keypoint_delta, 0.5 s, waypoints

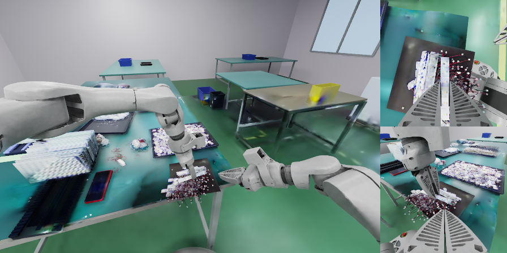R 133 492 449, -64 58 51, 63 0 78, 0. L 13 544 499, 24 97 10, 39 0 -92, 18. Base. Camera 598, 0 50 87, 100 0 0

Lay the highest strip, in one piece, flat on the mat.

R500500500 L485485492498500500501501492 B500500500
